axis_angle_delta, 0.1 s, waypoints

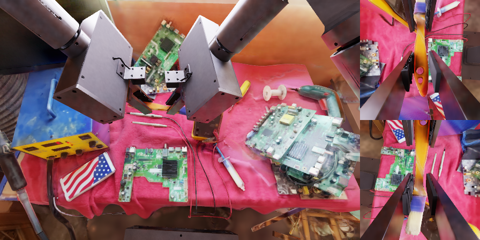R 501 25 198, -7 50 -86, 99 14 0, 17. L 494 82 211, 1 -39 -92, -100 -9 3, 19. Camera 294 -10 529, 46 4 -89, 4 -100 -2

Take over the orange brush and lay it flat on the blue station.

right position: 0.0 0.0 0.0; rotation: -0.38 -0.46 -0.80 0.2; gripper: 3.3
left position: 0.0 0.0 0.1; rotation: 0.42 -0.65 0.63 0.7; gripper: 0.0
